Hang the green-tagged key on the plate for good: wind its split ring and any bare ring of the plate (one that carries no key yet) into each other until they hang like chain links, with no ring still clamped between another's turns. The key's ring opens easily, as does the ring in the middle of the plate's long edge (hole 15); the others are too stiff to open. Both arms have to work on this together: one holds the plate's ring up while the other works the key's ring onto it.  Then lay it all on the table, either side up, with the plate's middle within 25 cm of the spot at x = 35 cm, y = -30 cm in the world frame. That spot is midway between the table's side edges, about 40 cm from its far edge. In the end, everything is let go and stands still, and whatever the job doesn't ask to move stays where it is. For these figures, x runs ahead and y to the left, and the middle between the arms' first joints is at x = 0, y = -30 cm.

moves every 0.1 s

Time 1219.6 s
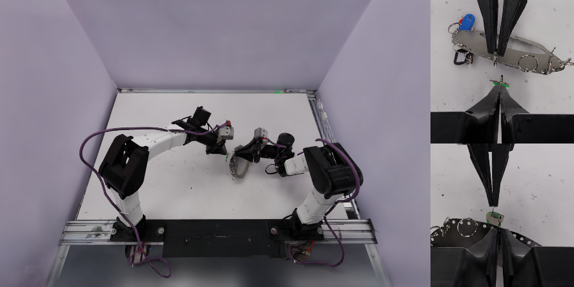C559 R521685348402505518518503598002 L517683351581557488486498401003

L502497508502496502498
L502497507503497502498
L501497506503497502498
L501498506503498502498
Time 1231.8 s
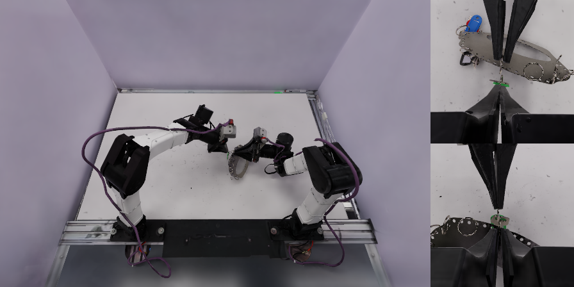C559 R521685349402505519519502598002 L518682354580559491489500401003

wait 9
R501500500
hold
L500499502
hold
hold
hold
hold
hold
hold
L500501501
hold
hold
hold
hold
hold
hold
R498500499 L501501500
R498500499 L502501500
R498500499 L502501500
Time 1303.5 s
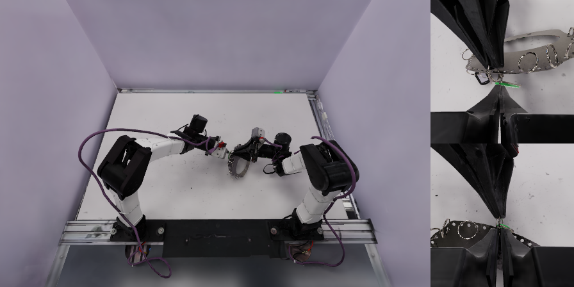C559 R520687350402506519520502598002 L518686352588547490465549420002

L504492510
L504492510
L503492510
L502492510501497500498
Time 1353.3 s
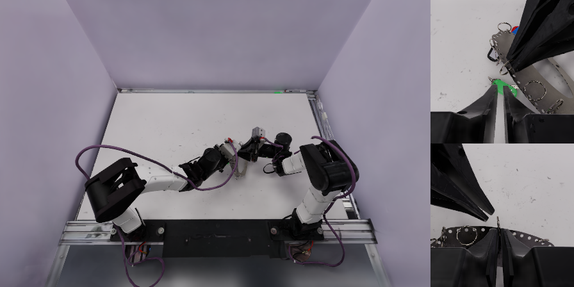C559 R519686350402504518518502598002 L517684353558543569565526429009

R501504500
R501504500
R501504500
R501503500 L500502499
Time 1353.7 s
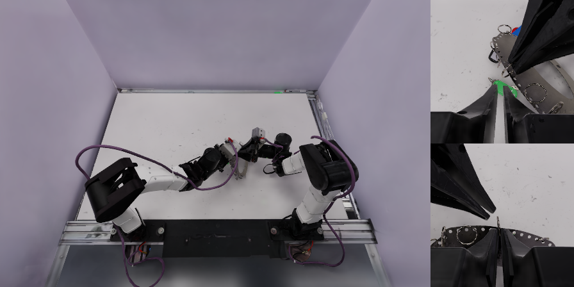C559 R519686349402504518518502598002 L518684353558543569565527429009

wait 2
L500502499
L499502499
R506495500 L496502501494497500500
R512490499 L493503504490493500500
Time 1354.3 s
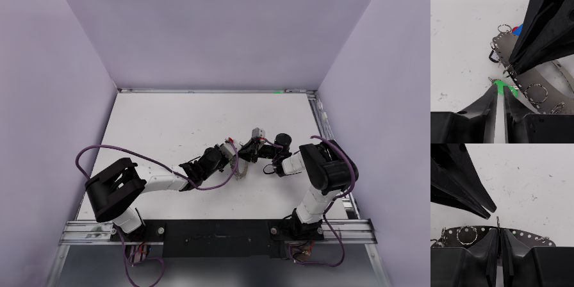C559 R520686349402505518518503598002 L518684353558544569565526429009

R517486497 L490502505486489499505
R522482496 L486502506484486498505
R523481493 L481504506482483499506
R524484491501497499499 L478504505482481499500
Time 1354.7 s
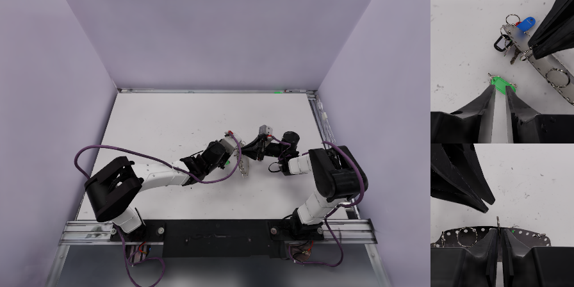C559 R526682350402504521521503598002 L517683355552552568572517432015

R525488488500496499499 L476502504483480499505
R526490487500496499499 L474501503483480499500
R528493487499496500499 L483507507481480501500
R529494487499495500499 L493511511479481502500
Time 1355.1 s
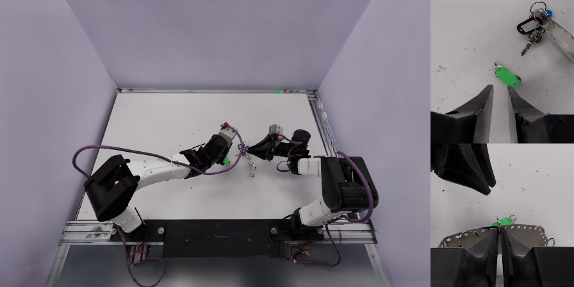C559 R535679348403505522522503598002 L514683358542562566581507442019

R529496487499495501499 L502518513478482503500
R529496488500495501499 L501530510476482506500
R519497488500495501499 L495535505474482508500
R509498486499495502499 L494533503474482508500
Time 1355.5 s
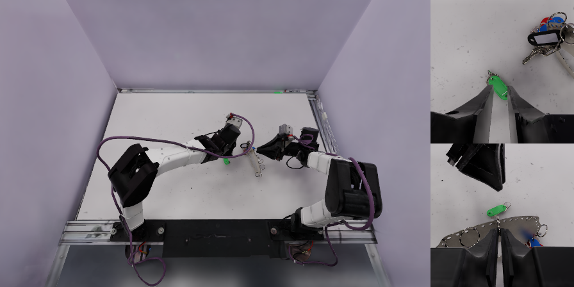C559 R544679349403507522522500598002 L519688364531575559589500454019

R501498485498495502499 L492529501475481507500
R499498485497495503499 L490528498476481507500
R499497488497497504499 L487523494481484506500
R499497491497498503499 L485522492482485507500
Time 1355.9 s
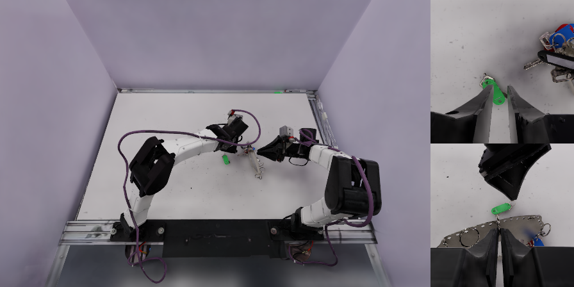C559 R544679346402507518518499598002 L520695367520586548594497467019

R500497494497499503499 L485520492483485507500
R500496497497499502499 L488517495485486506500
R500496499 L487515495488488505500
R500496500 L484515492488489506500
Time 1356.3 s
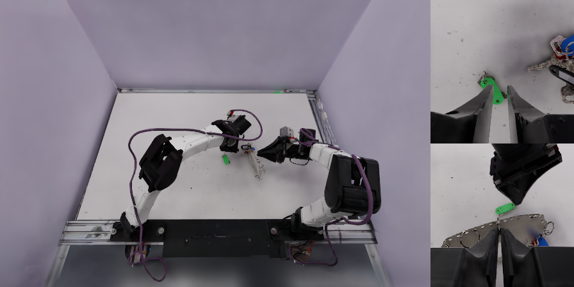C559 R544679345402507517517502598002 L519699367512591540597498476019

R500497499 L485513493489489506500
R500497500 L487513495488488506500
R499497500 L486515495488487506500
R499497501 L484513494489489506500
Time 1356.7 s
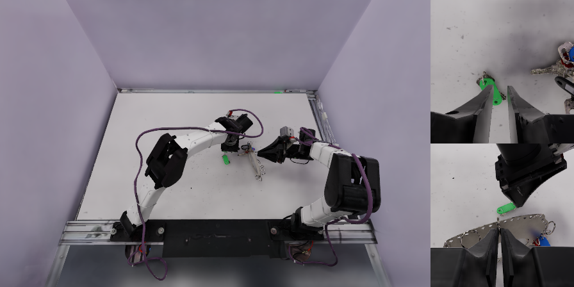C559 R544679345402507517517503598002 L519702367507594534599499483019

R499497501 L484510492492492505500
R499497501 L485505492494494504500
R499498501 L488503494496495503500
L489502495496496503500
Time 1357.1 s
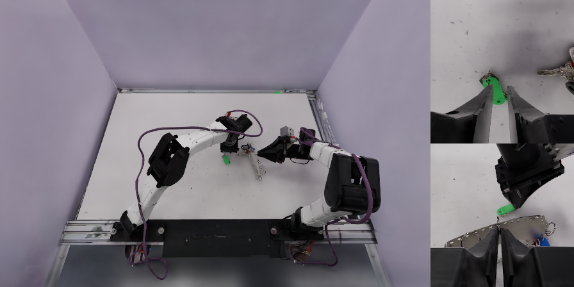C559 R544679345402506517517503598002 L518703366504595531599500487019

L490502496497496503500
L491502497497497502500
L494501498498498501500
L497501499
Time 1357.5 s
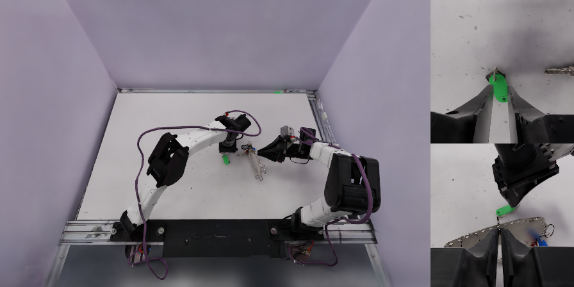C559 R544679345402506517517503598002 L515703366501596528599502490019

R500500498
R500500498
R500500498
hold
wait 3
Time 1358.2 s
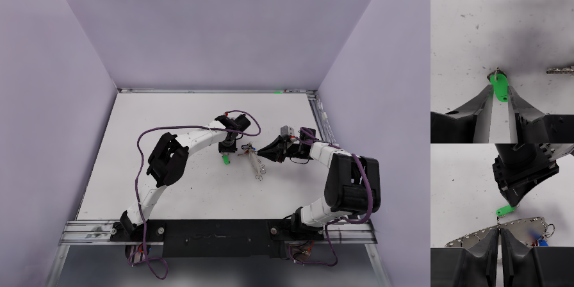C559 R544679345402506517517503598002 L515703365501596528599502490019

hold
hold
hold
hold
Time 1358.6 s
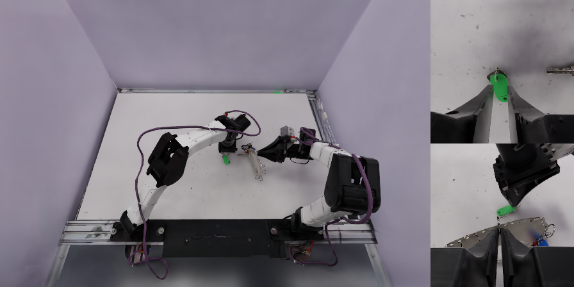C559 R544679345402506517517503598002 L515703365501596528599502490019

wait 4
L499501501497500500500
L498502501493500500500
L497502502490500500500
L494502504488500501500
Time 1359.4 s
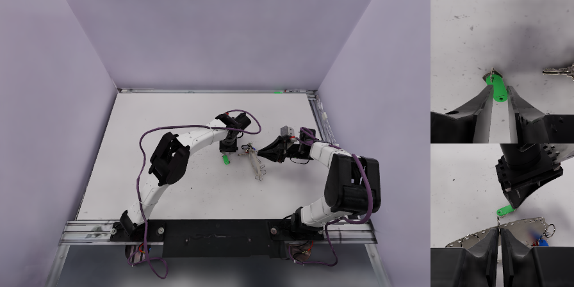C559 R544679345402506517517503598002 L516704366502597524600500490019

L491504502490500502500
L491505499493501502500
L493506496495501503500
L496505497497501502500
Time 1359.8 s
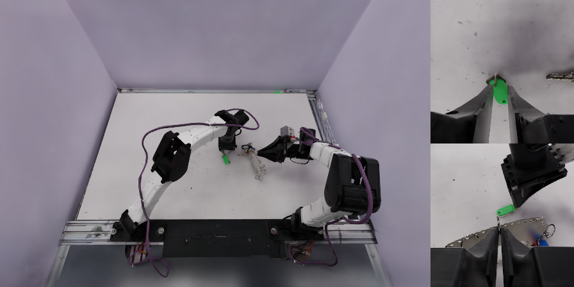C559 R544679345402506517517503598002 L515705367502598518600500491019

L496505498497501502500
L496503499
L496501499
L497500500
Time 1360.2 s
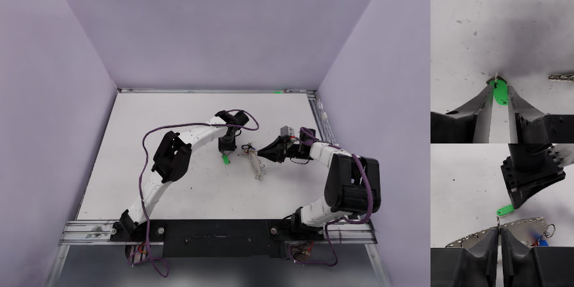C559 R544679345402506517517503598002 L515706367501598517600500491019

L496500500
L497500500
L497500501
L498500501
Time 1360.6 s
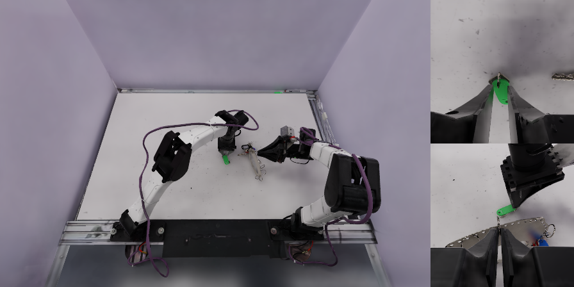C559 R544679345402506517517503598002 L514706366500599516599501490019

hold
hold
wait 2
L501501501501500500493
L501502501501500500493
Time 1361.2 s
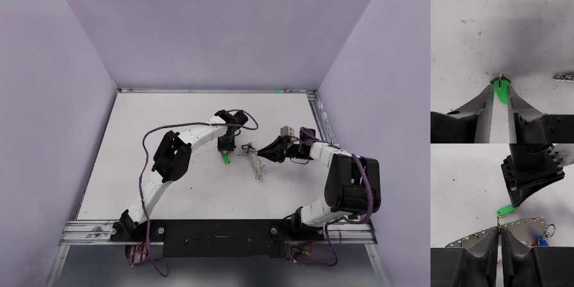C559 R544678345402506517517503598002 L514706367500599516599501490015

L501503501501500500492
L501504502
L501504502
L501504502
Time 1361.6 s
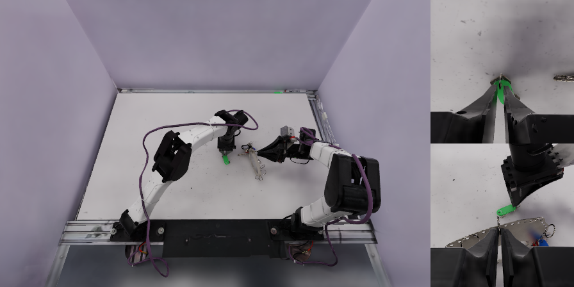C559 R544678345402506517517503598002 L514707366500599516599502490010

L501503502
L501502502
L501502502
L500502501
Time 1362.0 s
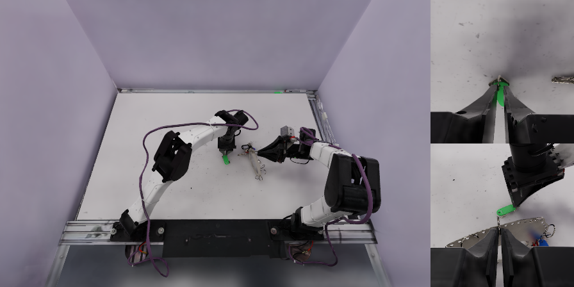C559 R544678345402506517517503598002 L515707367501599516599501490010

L499502500
L498502499
L498502499
L498501499
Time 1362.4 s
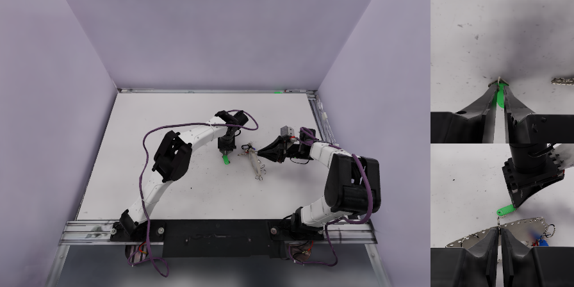C559 R544678345402506517517503598002 L515707367501599517599501490010

hold
hold
L498500499500500500490
L498500499500500500490
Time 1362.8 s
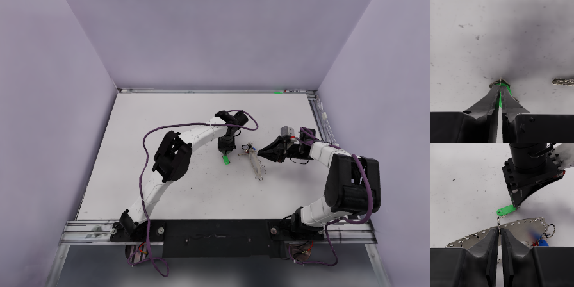C559 R544678345402506517517503598002 L514707367501599517599501490004

L498500499500500500495
L498500499
L498500499
L498500499
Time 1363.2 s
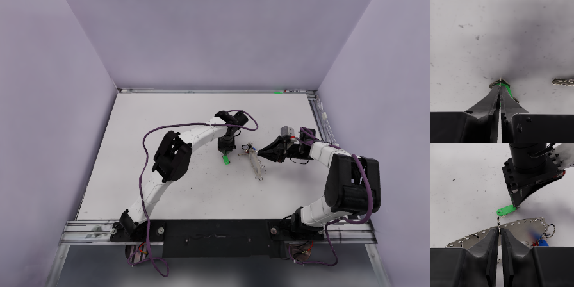C559 R544678345402506517517503598002 L514707367501599517599501490003

L498500499
hold
hold
hold
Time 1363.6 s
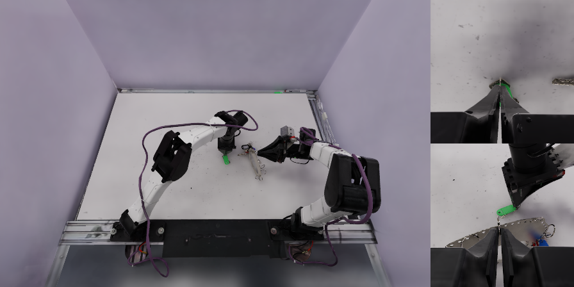C559 R544678345402506517517503598002 L514707367501599517599501490003

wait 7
L499495498
L499490496
L499480493
L500470490
L501458488
L504445488503500497497
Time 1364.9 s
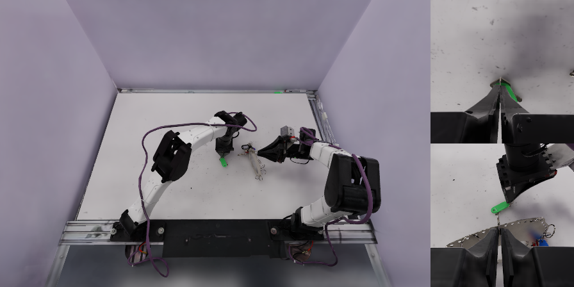C559 R544678345402506517517503598002 L510707363495599511599506490003

L510444496508505492497
L513448504512510488497
L515459507515516486497
L516470508516519486497
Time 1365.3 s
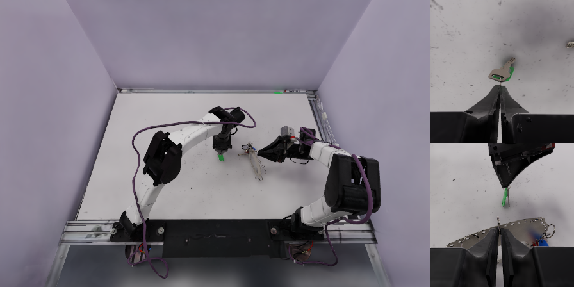C559 R544678345402506517517503598002 L508697362500599517598503482003

L518475511518521485497
L521474514519521484497
L522471515521522483497
L523468516522522483497
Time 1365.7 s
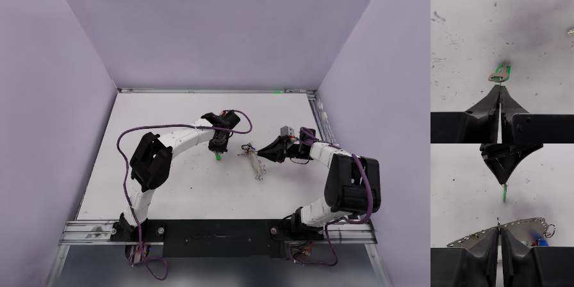C559 R544678345402506517517503598002 L507696361509596526594501465003

L522467515523522483497
L522466515524522483497
L521465513525522483497
L519465513525522484497
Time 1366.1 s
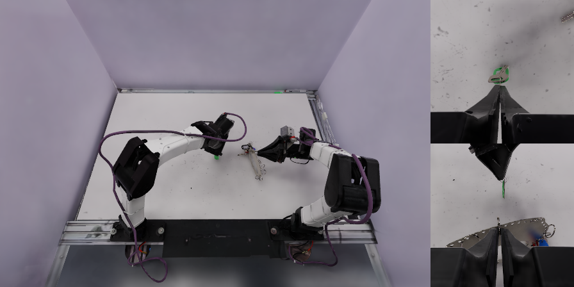C559 R544678345402506517517503598002 L505694360521591536585501448003

L519464514524519484497
L520464515523517485497
L520464515522515486497
L520467515518512487497
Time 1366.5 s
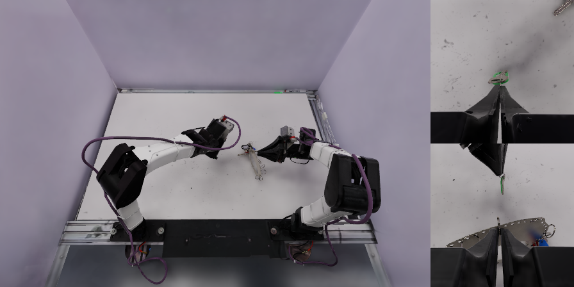C559 R544678345402506517517503598002 L504691359531584544576505436003

L521469514514508488497
L522470514511505488497
L520472513509504489497
L519474510507503490497
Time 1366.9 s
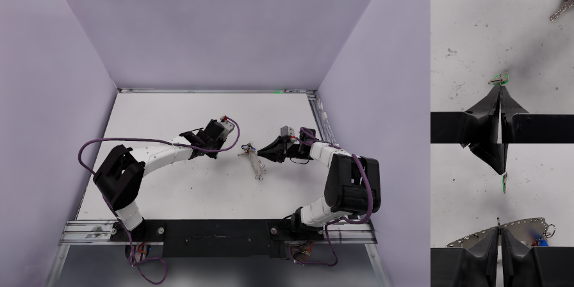C559 R544678345402506517517503598002 L505690360534582547574507433003

L518474510507503490497
L517475509506502490497
L514479508505501492497
L510486506503500495497
